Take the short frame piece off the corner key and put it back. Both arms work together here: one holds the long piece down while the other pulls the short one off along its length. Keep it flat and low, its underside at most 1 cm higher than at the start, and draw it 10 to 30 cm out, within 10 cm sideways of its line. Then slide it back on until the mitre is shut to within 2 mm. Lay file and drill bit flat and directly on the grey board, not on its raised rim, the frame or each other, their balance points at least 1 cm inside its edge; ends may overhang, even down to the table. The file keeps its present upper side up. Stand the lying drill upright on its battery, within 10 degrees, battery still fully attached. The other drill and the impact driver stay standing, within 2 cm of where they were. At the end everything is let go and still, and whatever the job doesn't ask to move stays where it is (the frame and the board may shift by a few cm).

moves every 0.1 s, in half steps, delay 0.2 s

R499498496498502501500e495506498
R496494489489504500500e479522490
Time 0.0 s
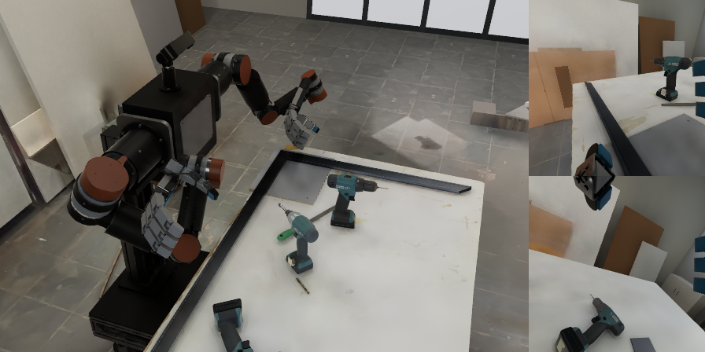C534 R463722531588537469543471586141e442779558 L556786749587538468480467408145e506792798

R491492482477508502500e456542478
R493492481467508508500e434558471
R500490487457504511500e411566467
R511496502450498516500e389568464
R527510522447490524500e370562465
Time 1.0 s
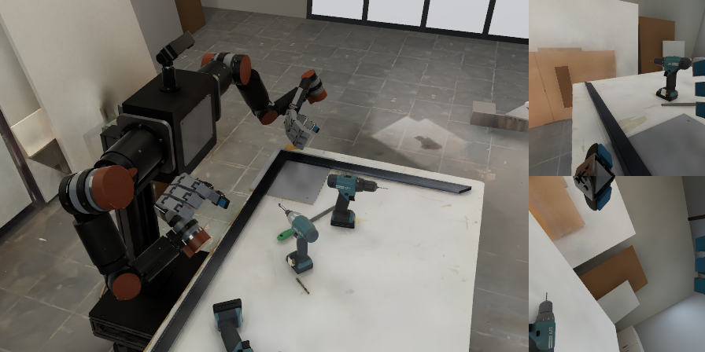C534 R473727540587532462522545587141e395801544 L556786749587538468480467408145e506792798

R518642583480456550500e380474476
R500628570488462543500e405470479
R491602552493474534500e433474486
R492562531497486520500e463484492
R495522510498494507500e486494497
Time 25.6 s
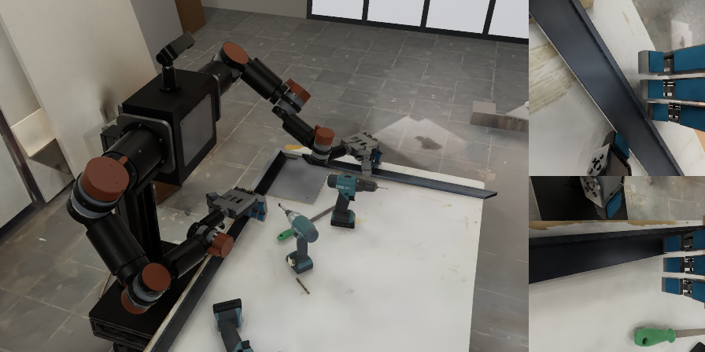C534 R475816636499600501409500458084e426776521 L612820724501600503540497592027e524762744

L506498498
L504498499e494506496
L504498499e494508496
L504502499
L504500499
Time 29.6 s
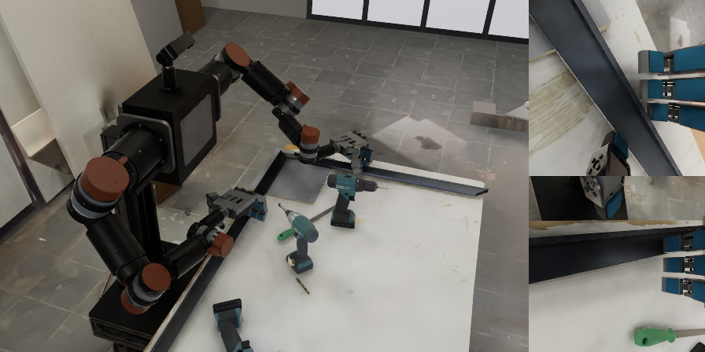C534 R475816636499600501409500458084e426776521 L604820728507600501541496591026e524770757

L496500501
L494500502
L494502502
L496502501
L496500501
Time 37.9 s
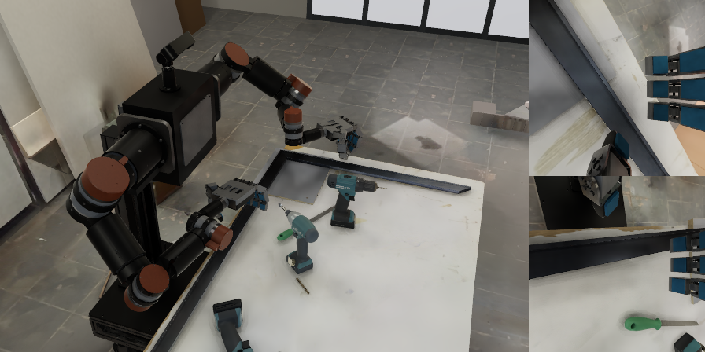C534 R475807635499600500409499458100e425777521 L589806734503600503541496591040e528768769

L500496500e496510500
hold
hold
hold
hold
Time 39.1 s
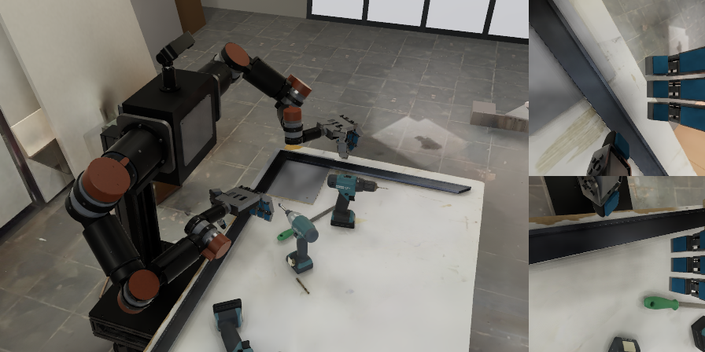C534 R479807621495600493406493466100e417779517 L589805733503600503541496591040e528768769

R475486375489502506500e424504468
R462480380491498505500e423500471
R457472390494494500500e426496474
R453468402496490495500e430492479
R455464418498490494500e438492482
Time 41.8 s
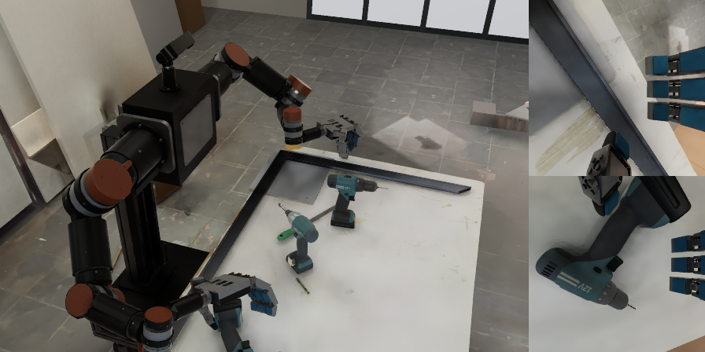C534 R480804509514593467404505474102e386775502 L589805733503600503541496591040e528768769

R501500468500504494500e502500499
R500500489e500500500
hold
hold
hold
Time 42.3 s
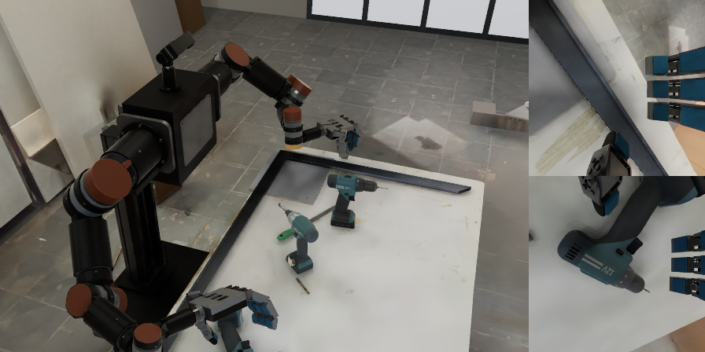C534 R480804499519592466403512478102e387774502 L589805733503600503541496591041e528768769

hold
R502530495e507508506
R505590492e521524518
R504602499502498499500e523526521
R501552504e514512510
R501510502
hold
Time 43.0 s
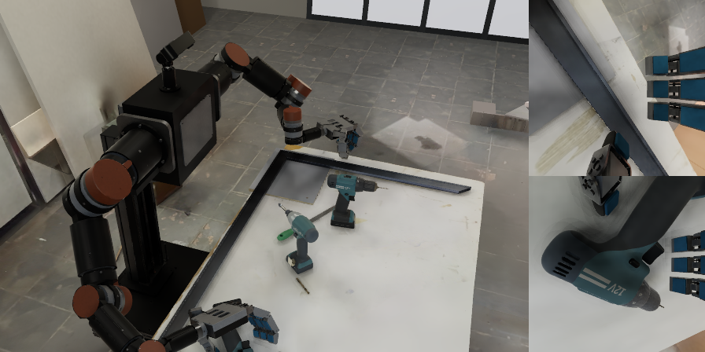C534 R481819498520592466404513477102e390778504 L589805734503600503541496591041e528768769

hold
hold
R500500500500500500460
R500500500500500500460
R500500500500500500462
R500500500500500500460
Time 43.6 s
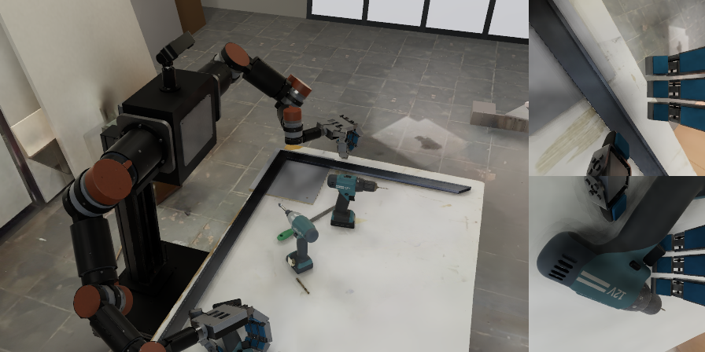C534 R481820498520592467404512477057e390778505 L589805734503600503541496591041e528768769

R500500500500500500490
hold
hold
hold
hold
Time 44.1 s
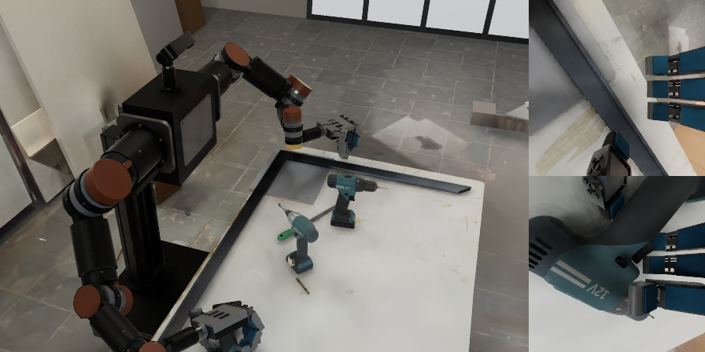C534 R481820498520592467404512477021e390778505 L589805734503600503541496591041e528768769

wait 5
R500494500
R500488500
R500480500
R500476500
R505466492484498497500
R512458485469498492500
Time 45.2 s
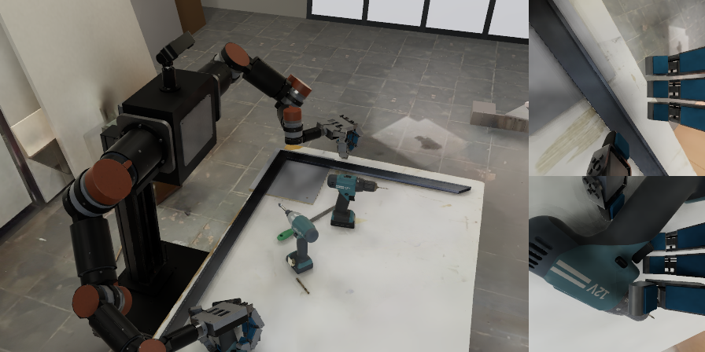C534 R481817498520592467404512477021e389777504 L589805734503600503541496591041e528768769

R512456487467498491500
R512458487467498491500
R512460485467496491500
R512460487467496491500
R514460486465498492500
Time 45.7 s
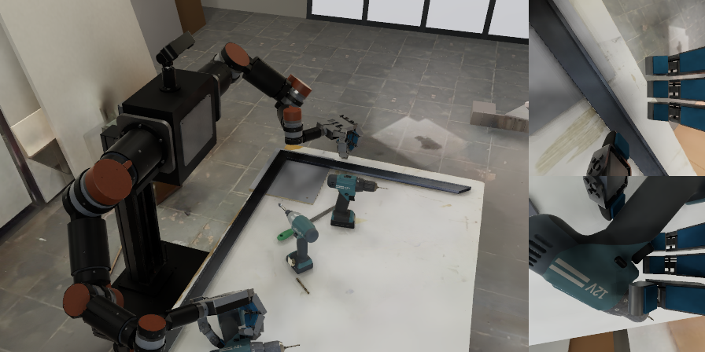C534 R484807495526580446405512472021e385774502 L589805734503600503541496591041e528768769

R512464487465498492500
R512466487467496491500
R512468487467496491500
R513470484466496489500
R514474486467496491500
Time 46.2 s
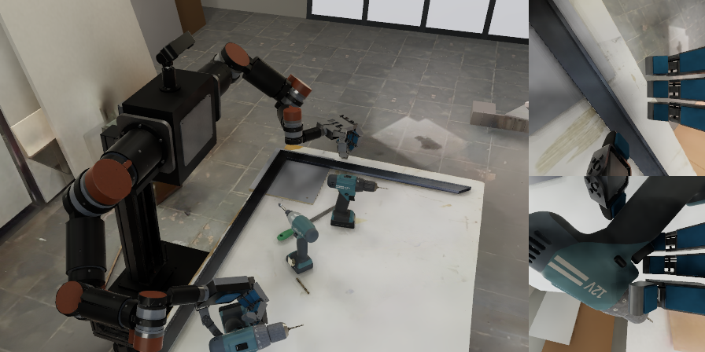C534 R488796491534554423407509465020e382770499 L589805734503600503541496591041e528768769

R512478487467498491500
R512480487467498491500
R512486487467498491500
R512486487467496491500
R511492490469496492500
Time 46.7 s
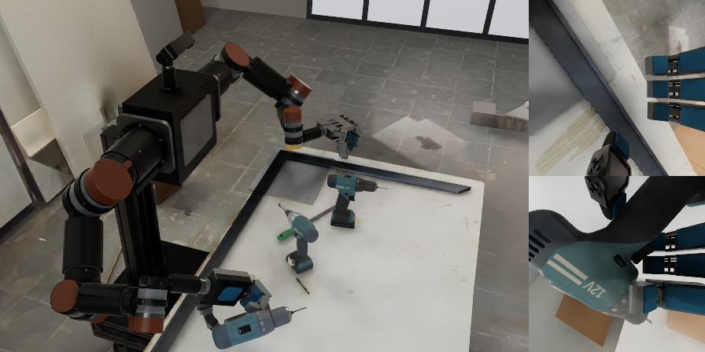C534 R491790487540523411408505460020e379768499 L589805734503600503541496591041e528768769

R511494490472498493500
R508498493479498495500
R506498493481498494500
R505500492481500494500
R506502493482498496500
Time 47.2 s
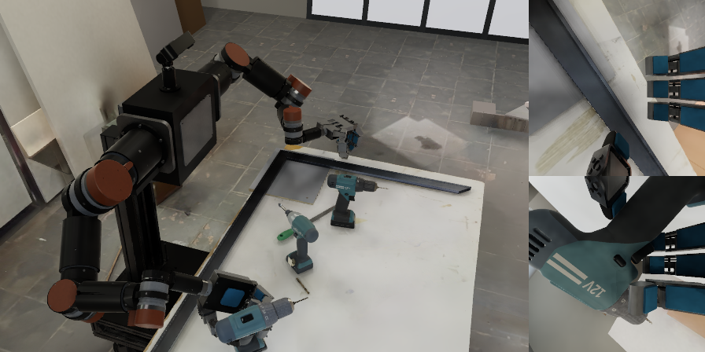C534 R494788484543497410410501457020e377769499 L589805734503600503541496591041e528768769

R507502495486498497500
R505502496488500496500
R505502496488498496500
R505502496489498498500
R504502494489500498500
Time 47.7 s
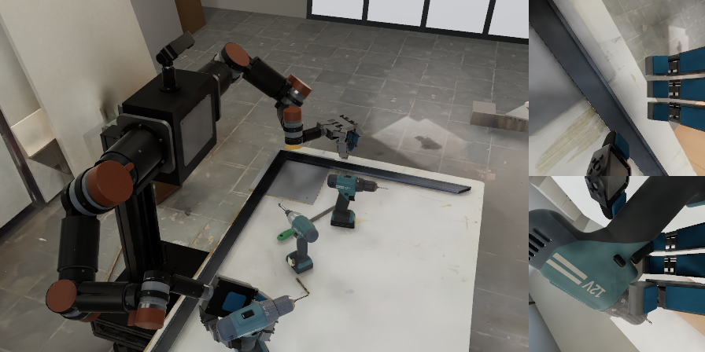C534 R496788482543482412410498456020e376770500 L589805734503600503541496591041e528768769

R505500496490500497500
R503502497490500497500
R501500497493498498500
R502502499496498500500
R503502497495500498500
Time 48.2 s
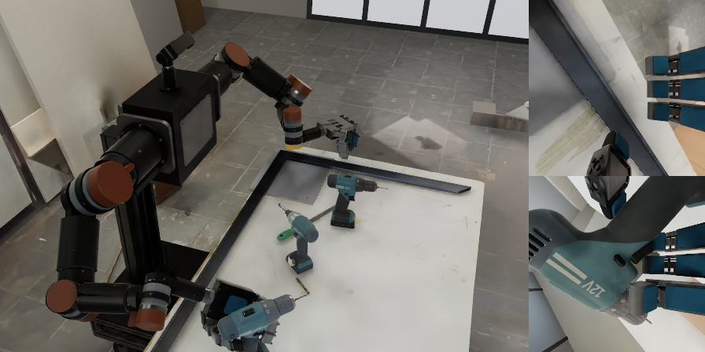C534 R497789481543473414410496456020e375770501 L589805734503600503541496591041e528768769

R503502497493500498500
R503502497493500498500
R503502497493500498500
R501502497493500498500
R504502499492498496500
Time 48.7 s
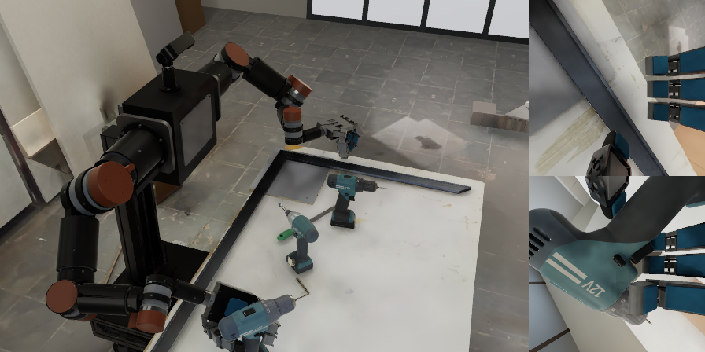C534 R498789480543467416411495456020e375771501 L589805734503600503541496591041e528768769

R504502499493498498500
R501502497493500498500
R503500497493500498500
hold
hold
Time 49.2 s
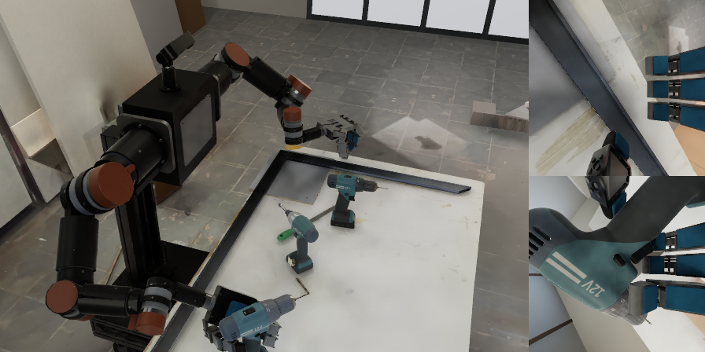C534 R498789479543461419411494455020e374772502 L589805734503600503541496591041e528768769

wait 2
R500500500
R500504500
R500506500
R500504500
R500504500
R500504500
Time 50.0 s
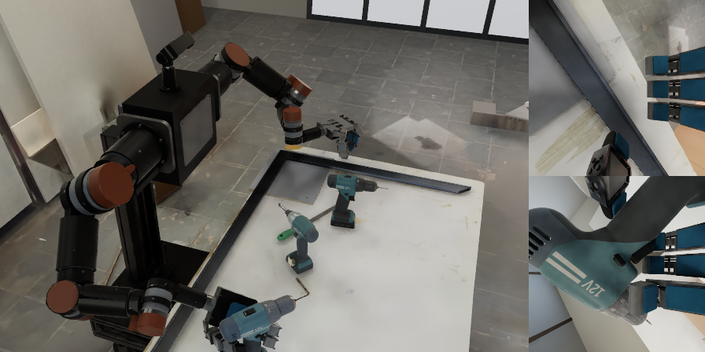C534 R499790479543460419411493455020e374772502 L589805734503600503541496591041e528768769

R500506500
R500506500
R500504500
R500504500
R500506500
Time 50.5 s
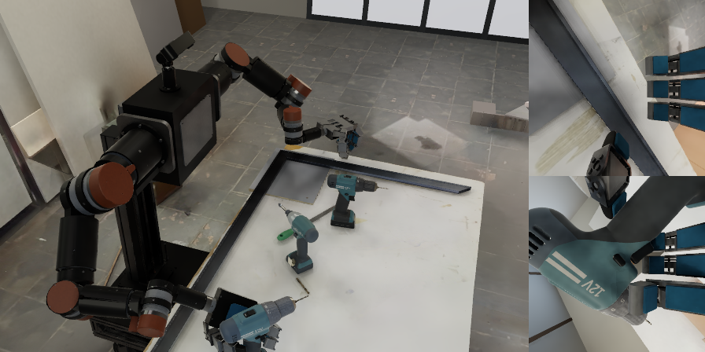C534 R499792479543460419411493455020e374773502 L589805734503600503541496591041e528768769

R498506501
R498506501e496492495
R500506500e498490494
R500500500
hold
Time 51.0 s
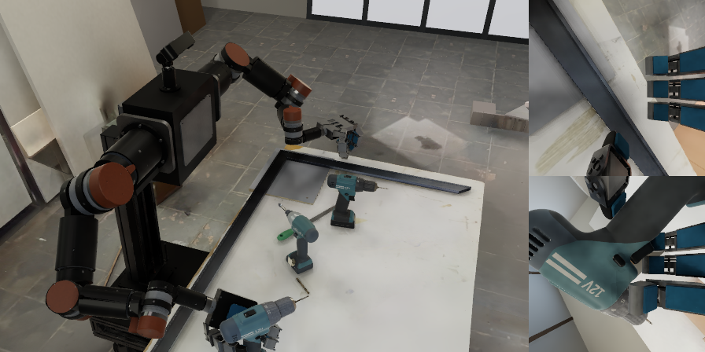C534 R499792479543459420411493455020e374772502 L589805734503600503541496591041e528768769

hold
hold
hold
R500502500500500500512
R500502500500500500512
R500502500500500500516
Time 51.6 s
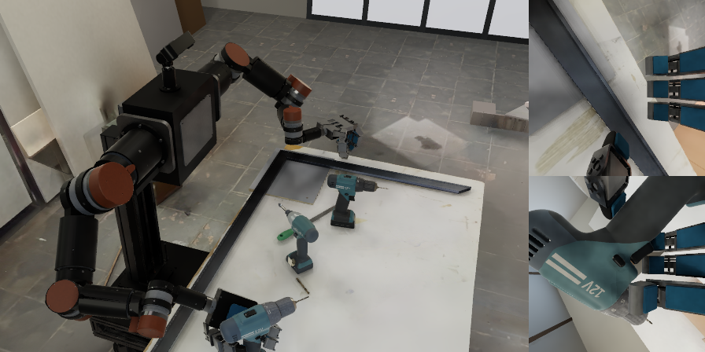C534 R499792479543460419411493455020e374772502 L589805734503600503541496591041e528768769

R500500500500500500515
R500500500500500500527
R500500500500500500523
R499500503500500500539
R498500505500500500531
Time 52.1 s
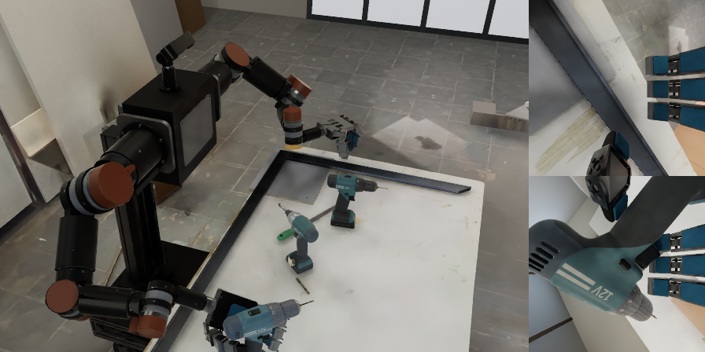C534 R499792479543460419411493455053e374772502 L589805734503600503541496591041e528768769

R492500514500500500522
R487500522500500500510
R486500524500498500505
R488500526
R487500524
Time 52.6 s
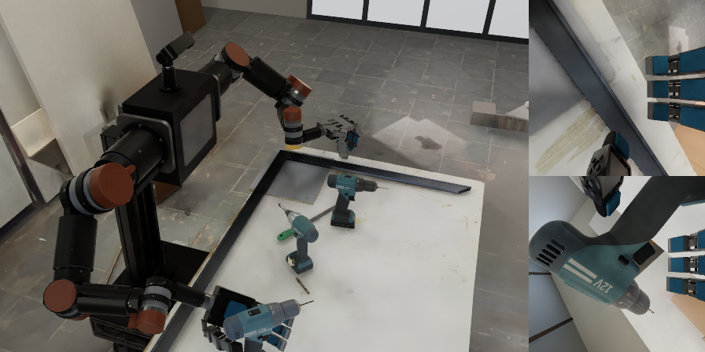C534 R497792482543460419411493456095e373771502 L589805734503600503541496591041e528768769

R487498524
R486498524
R486498524
R489500523
R492500518
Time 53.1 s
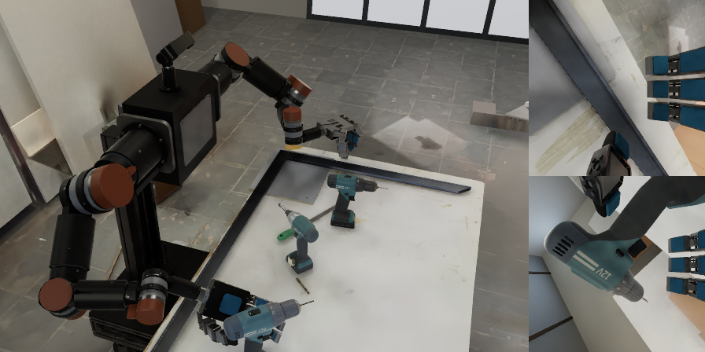C534 R493792489544460419411493455095e370770502 L589805734503600503541496591041e528768769

R491496516499500498479
R491494516500500500479
R491494516
R492494514
R494496513
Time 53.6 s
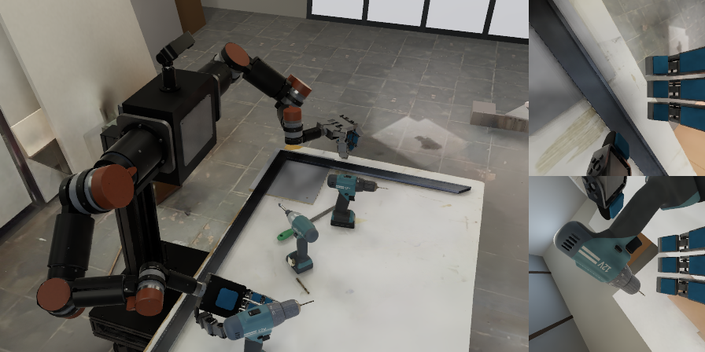C534 R491791494544460419411493455072e368771502 L589805734503600503541496591041e528768769

R495496510
R495496510
R495496510
R496496508
R496498506
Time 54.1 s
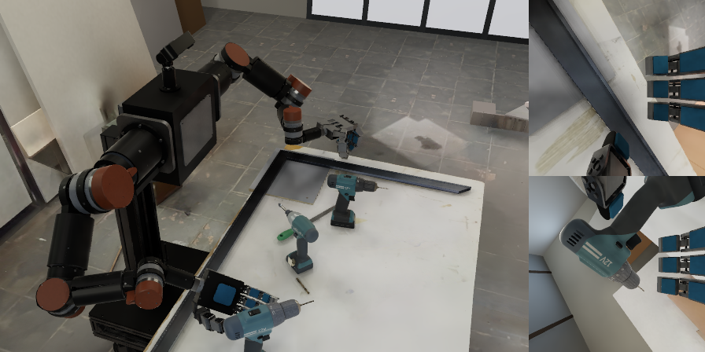C534 R489790497544460420411493455073e367771503 L589805734503600503541496591041e528768769

R496498506
R496498508
R498498507
R498498505e499512509
R497498503e499512509
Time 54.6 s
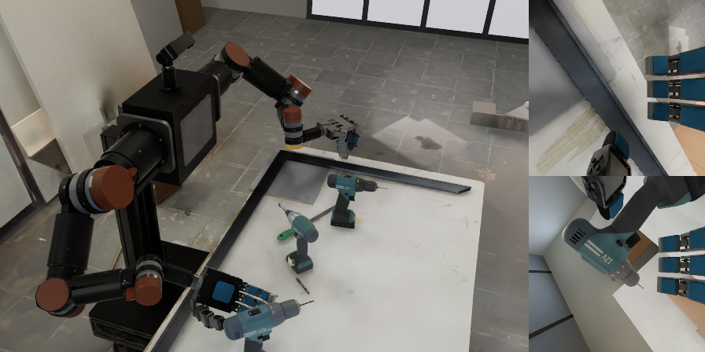C534 R488790499544460420411493455073e367771503 L589805734503600503541496591041e528768769

R498500505
R498498505
R497498503
R497498503
R498498505
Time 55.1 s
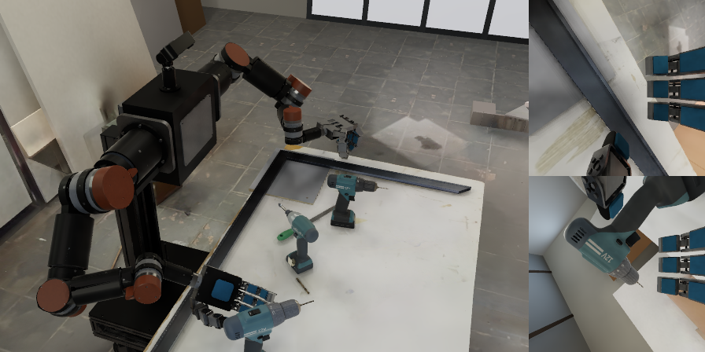C534 R488789500544460420411493455073e367773504 L589805734503600503541496591041e528768769

R498498505
R499498503
R499498503e499512509
R498498505e500514511
R499500503
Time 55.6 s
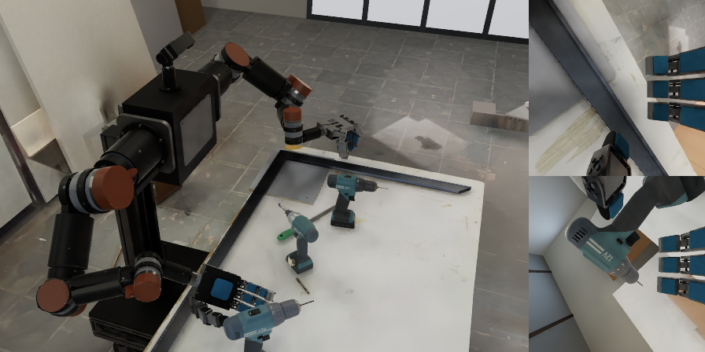C534 R487789501544460420411493455073e367773505 L589805734503600503541496591041e528768769

hold
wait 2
L501496485499504503500e500498496
L502486446498518507500e505492483
L498470396500536513500e506482470
L490452352502550512500e507476455
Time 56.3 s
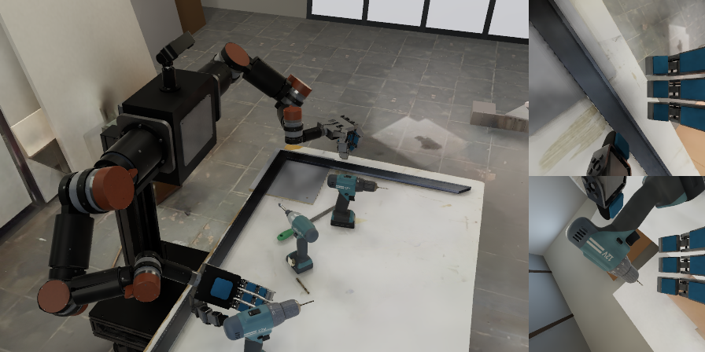C534 R487789501544460420411493455073e367775506 L589804730501600502545497589041e528768767

L478428318502564510500e506468447
L460404299502574506500e505462443
L441380294500578496500e504458441
L422362299501580487500e499456441
L407354317501576478500e496456444
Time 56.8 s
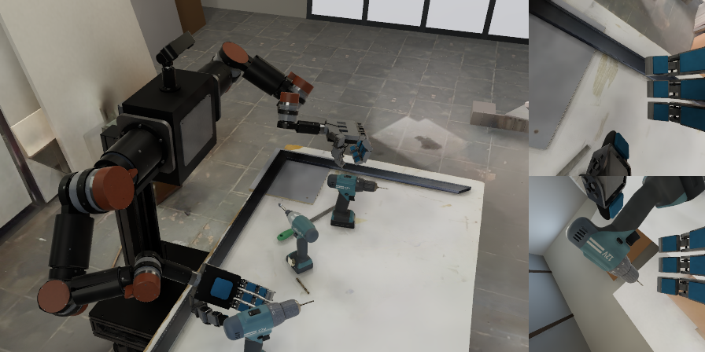C534 R487789501544460420411493455073e367775506 L582786685496600508586500550041e530760755

L399356346497568475500e495458451
L402372378495558474500e494464462
L420400414494542479500e494472472
L451440454498524488500e496484482
L481476483499508496500e497494492
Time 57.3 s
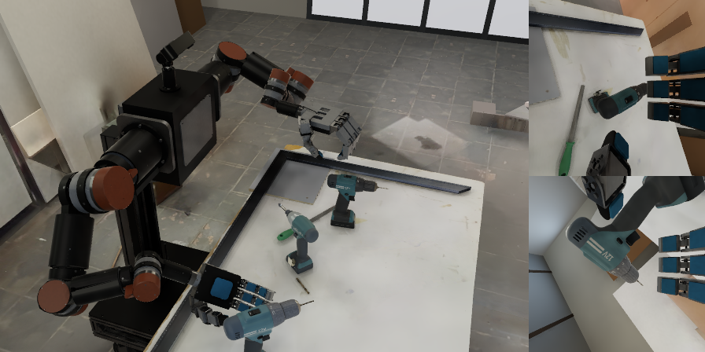C534 R487789501544460420411493455073e367775506 L560752645519598504598481493041e529750742

L497496497
hold
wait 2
L499504496500502500500e501502502
L496518489502506499500e502504506
L492538479506512498500e503504508
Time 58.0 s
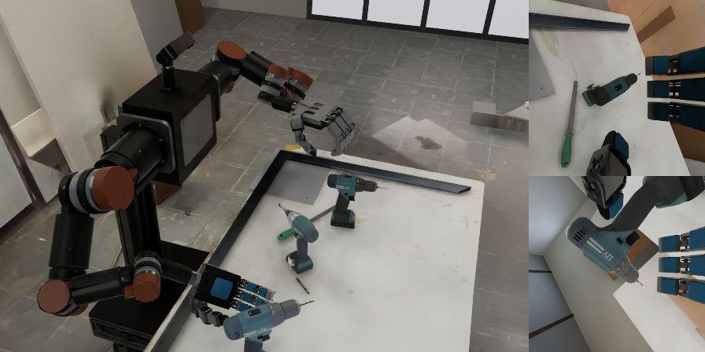C534 R487789501544460420411493455073e367775506 L554745640524597501596476483041e528748740

L487556471510518498500e504506511
L482574468513522500500e503508514
L478588468511526502500e504510518
L474602471512528504500e505510519
L471612479513528506500e505510519
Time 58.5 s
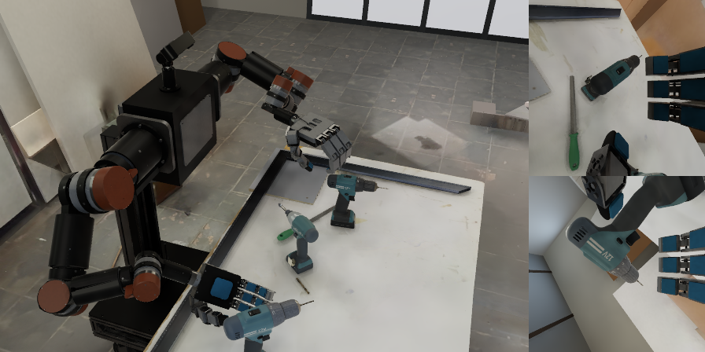C534 R487789501544460420411493455073e367775506 L550759632525597503591477466041e529750743

L469616486512528510500e505512519
L469614497511528513500e504512522
L470610507507526514500e505510524
L471604515505522513500e506508521
L475594520505518513500e502508518
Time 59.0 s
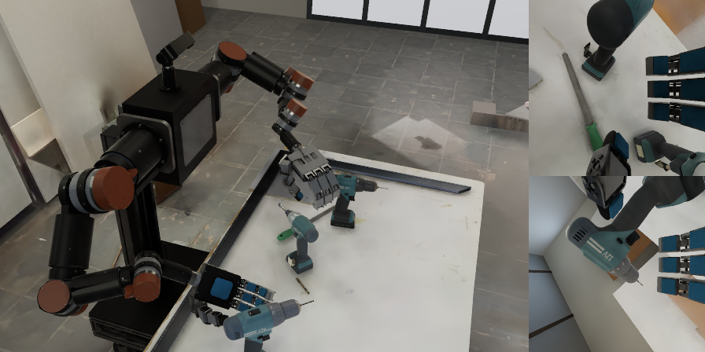C534 R487789501544460420411493455073e367775506 L541789628518598507579490440042e530752748

L480582522505516513500e502508516
L486568524502514512500e504506516
L489552523502510510500e503504514
L494536517501506508500e502504510
L495520510e500502506
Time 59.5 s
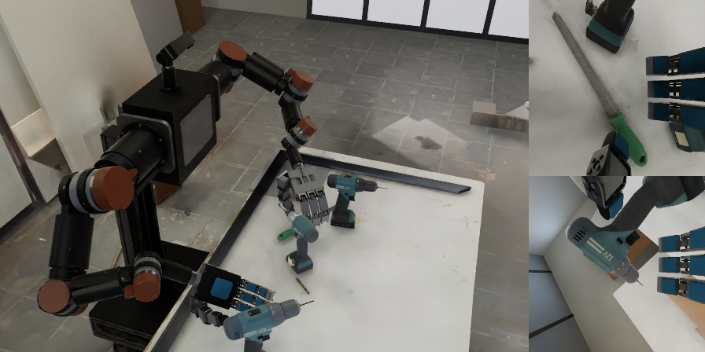C534 R487789501544460420411493455073e367775506 L535811633507599508569501428042e531754753

L500508504e501500502
hold
hold
hold
hold
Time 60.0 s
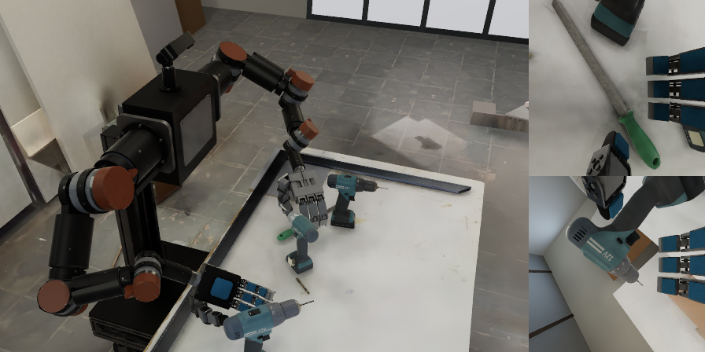C534 R487789501544460420411493455074e367775506 L534814635504600508568503427042e531755754

L499510498e497506497
L498530494e490520491
L495534493e488522490
L497518497e493510494
hold
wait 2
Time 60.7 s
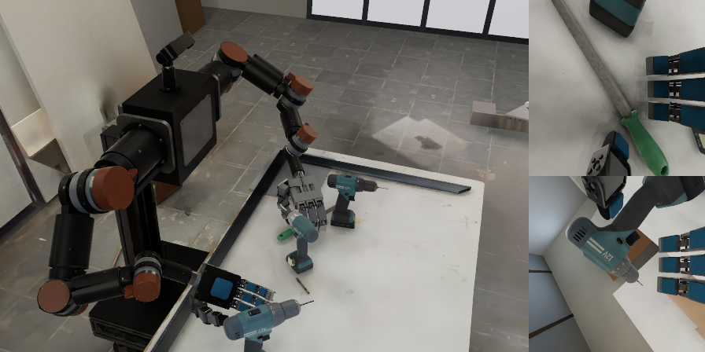C534 R487789501544460420411493455074e367775506 L534820634504600508568503427042e529758753

hold
L499500498
L499504498
L500506500
hold
L500502500500502500492
L500504500500502500492
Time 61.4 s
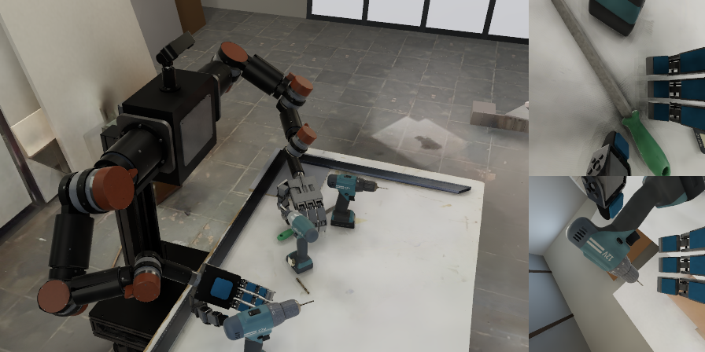C534 R487789501544460420411493455074e367775506 L534820634504600508568503427042e529759752

hold
L500504500
L500506500
L500506500
L500504500
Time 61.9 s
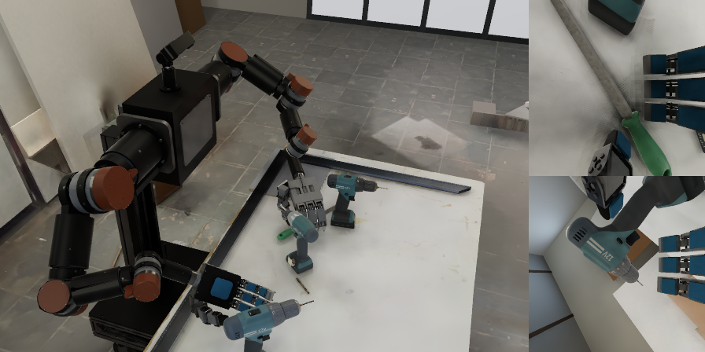C534 R487789501544460420411493455074e367775506 L534821634505600508567503426033e529759752

L500504500
L500504500
L500504500
L500506500
L500506500
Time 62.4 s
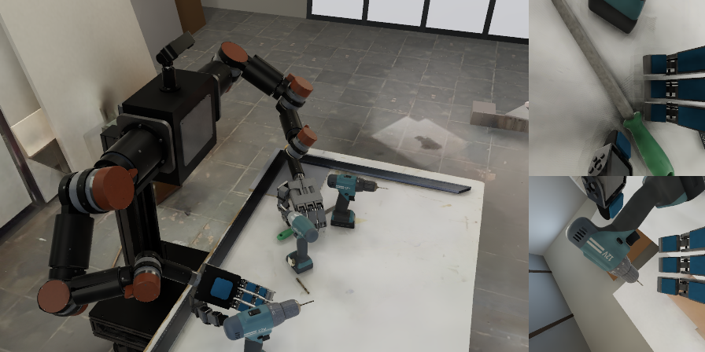C534 R487789501544460420411493455074e367775506 L534822634505600508567503426033e529759752

L500500500
hold
hold
hold
hold
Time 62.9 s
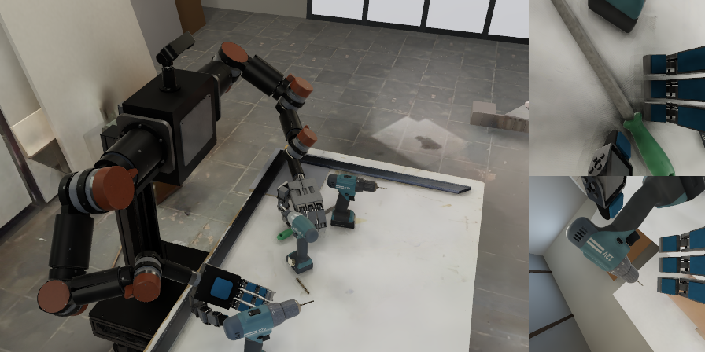C534 R487789501544460420411493455074e367775506 L534823634505600508567503426032e529760752

L500502500500500500491
L498504501500500500491
L498504501500500500491
L499502498500500500493
L500502500500500500494
L500500500500500500494
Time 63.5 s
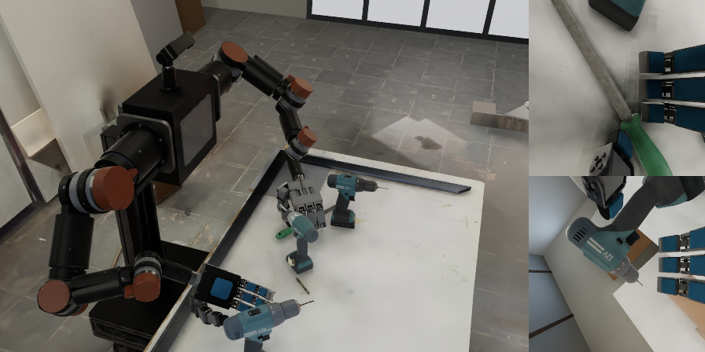C534 R487789501544460420411493455074e367775506 L533823634504600508567503426018e528760752

hold
hold
hold
hold
hold
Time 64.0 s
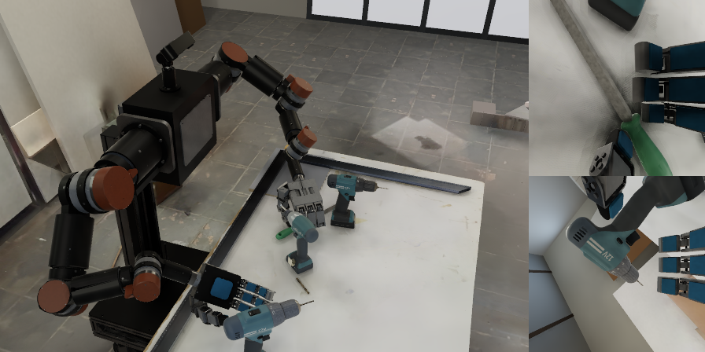C534 R487789501544460420411493455074e367775506 L533823634504600508567503426010e528760752

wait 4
L493486492e500494496
L478458476e505478483
L473452474e504474482
L485476488e503486490
L497494499
hold
hold
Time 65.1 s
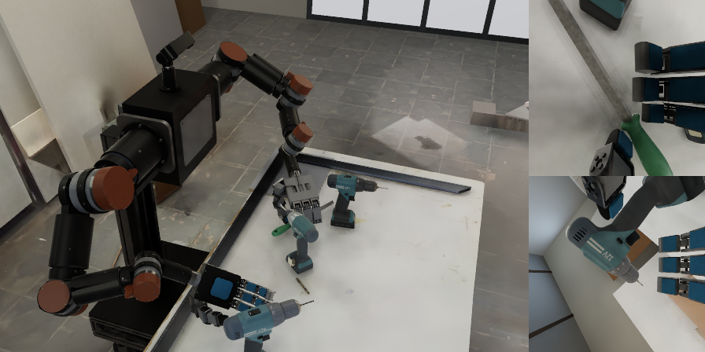C534 R487789501544460420411493455074e367775506 L530816630504600508567503426010e529756750

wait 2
L500500511500502500500
L500500523500506500500
L504500528500506500500
L504500528500506500500
L502500523500506500500
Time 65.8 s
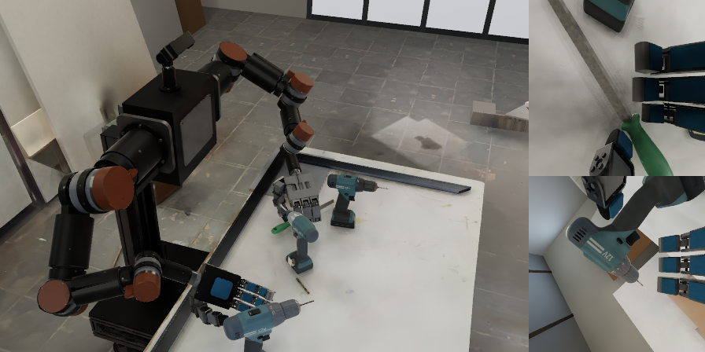C534 R487789501544460420411493455074e367775506 L530816633505600508565503424010e531755752

L505500524500506500500
L503500526500506500500
L504500528502506499500
L504500528500506500500
L503500526499506498500
